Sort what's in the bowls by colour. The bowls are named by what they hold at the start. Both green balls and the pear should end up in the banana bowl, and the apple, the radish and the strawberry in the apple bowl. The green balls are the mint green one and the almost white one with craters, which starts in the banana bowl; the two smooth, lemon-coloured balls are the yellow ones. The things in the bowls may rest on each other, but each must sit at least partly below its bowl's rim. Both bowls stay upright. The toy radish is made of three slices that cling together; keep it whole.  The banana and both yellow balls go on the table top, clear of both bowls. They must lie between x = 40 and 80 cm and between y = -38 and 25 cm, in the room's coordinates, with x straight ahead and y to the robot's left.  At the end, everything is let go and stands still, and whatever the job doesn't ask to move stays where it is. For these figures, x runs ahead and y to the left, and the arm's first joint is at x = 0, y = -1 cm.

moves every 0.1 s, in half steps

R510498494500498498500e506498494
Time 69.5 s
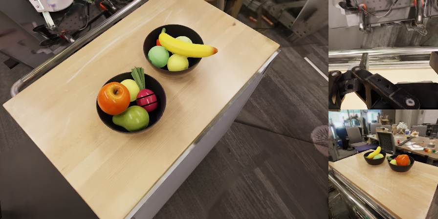C563 R449598419470595510570515570087e375503477

R535490477502496494500e523492479
R574482451504490488500e548486456
R617472417505484482500e579480425
R654470384507480478500e610480398
R680478355509478474500e637488372
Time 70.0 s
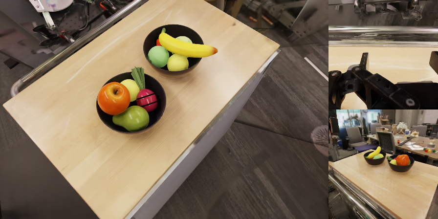C563 R464594408479598507566509575087e382502470

R696490334507478474500e654500356
R697506320505478474500e664518349
R691518316503478478500e662536351
R675528323499478480500e653550362
R652532342497480482500e633558381
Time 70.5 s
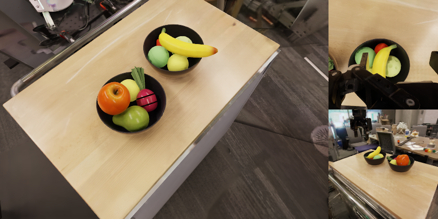C563 R492595380493600505557500582087e404503450

R623530369497482486500e608556402
R586520405500488490500e577546429
R556508440500492494500e546530456
R533498467502494494500
R519492483502496496500
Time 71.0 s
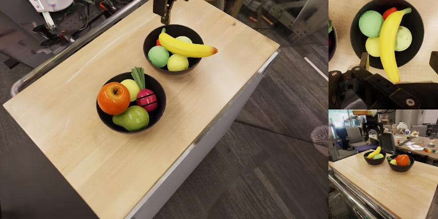C563 R507600364498600502552499586087e418510438

R512490490
R510492494
R508494494
R504496496
hold
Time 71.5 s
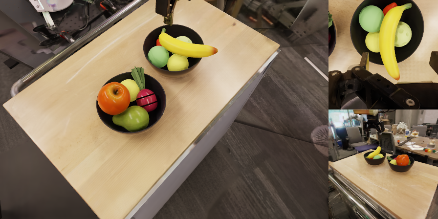C563 R508599363500600502551498586087e418511437

hold
hold
hold
hold
hold
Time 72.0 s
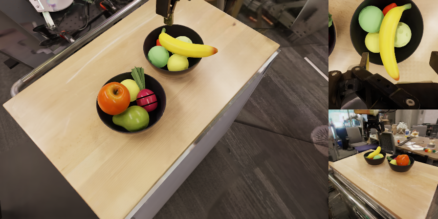C563 R508599363499600503550498586087e418511436

hold
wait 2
R502530496502502498474
R504560490504502496474
R504562490502502496477
R507580486502502496487
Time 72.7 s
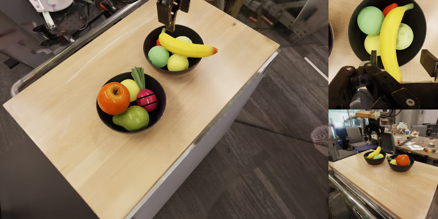C563 R508604362499600506551496586065e420512435

R509588486502502494500
R508570490500500494500
R506564492
R506558494498500494500
R506552498
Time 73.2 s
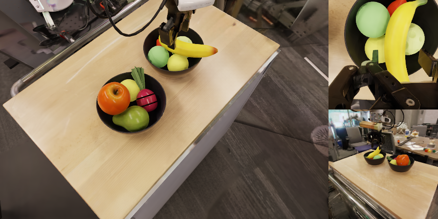C563 R509617360500600508552493585061e423516431

R504548500
R502540502
R502534502
R500526502
R500522502
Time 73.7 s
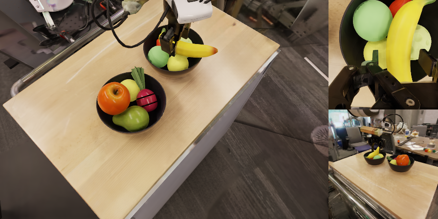C563 R510624360501600508552493585061e424517430

R500516500
R500514500
R500510500
R500510500
R500508500498500496460
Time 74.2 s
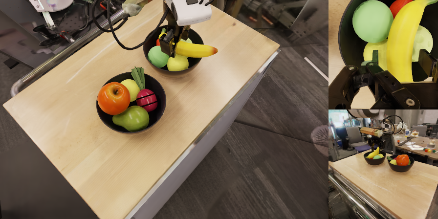C563 R509625361501600508552493585060e425517430

R500508500498500496460
R500508500498500496460
R500508500496500496460
R500506500498500498461
R500504502498500498468
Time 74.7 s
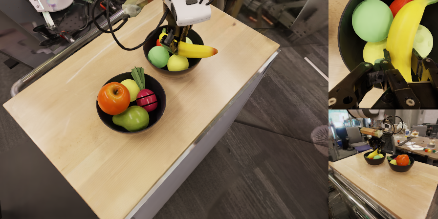C563 R510625360502600508552492585032e424517430

R498494502498500498468
R498482502498500500468
R496466502
R496450502
R496428502
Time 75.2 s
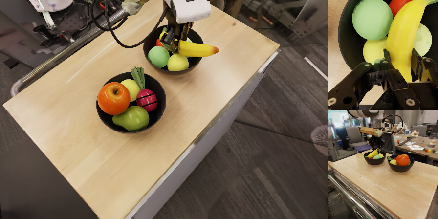C563 R510623360503600506552493585032e424516431

R494412504
R492426504
R492446504
R492468504
R492482502502500506490
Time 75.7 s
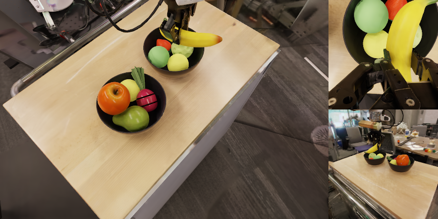C563 R510615360505600506551493585032e421514433

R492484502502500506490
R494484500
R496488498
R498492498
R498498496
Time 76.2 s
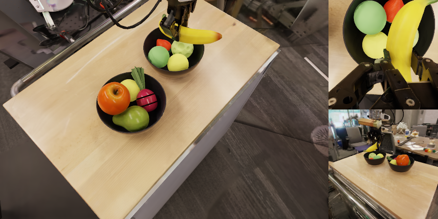C563 R510612361503600507551492586030e421514433

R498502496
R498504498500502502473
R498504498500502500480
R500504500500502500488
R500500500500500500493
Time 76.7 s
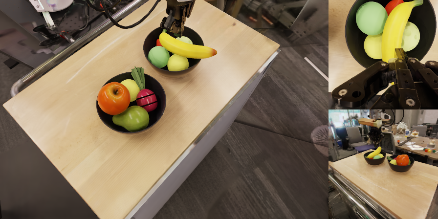C563 R509612360502600507552493585000e421514433

hold
hold
hold
R500500500500500500540
R500500500500500500540
R500500500500500500540
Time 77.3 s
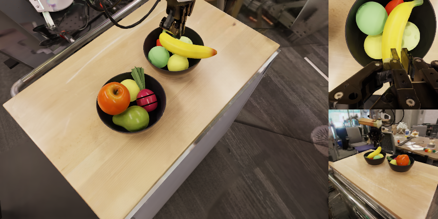C563 R509612360502600507552493585016e421514433

R500500500500500500540
R500500500500500500540
R500500500500500500532
R500500500500500500523
R500500500500500500514
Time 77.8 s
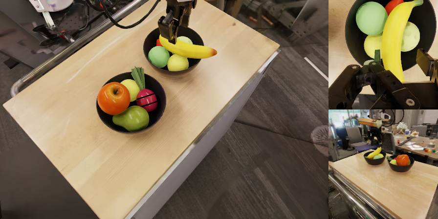C563 R509612360502600507552493585056e421514433

R500500500500500500505
hold
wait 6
R498516498506508510500
R498534496511514520500
R500548494511514520500
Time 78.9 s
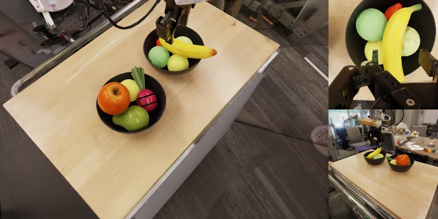C563 R508613361499600510554493584062e422515432

R508560492507512514500
R510556492504506508500
R506548496502504504500
R506534496
R506524496
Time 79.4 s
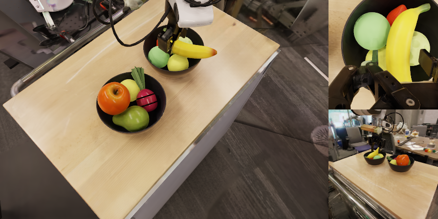C563 R507623362492599514558493581062e427520428

R508520496
R508518494
R508516494
R508514494
R508512494
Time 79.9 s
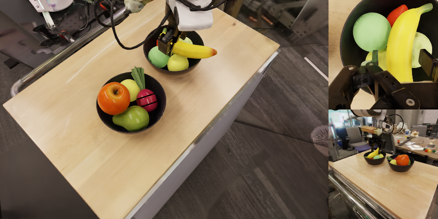C563 R507625362492599515558493581062e428520427

R508512494
R508510496496502496460
R506510498498502498460
R502506500498500498460
R500504500500500500460
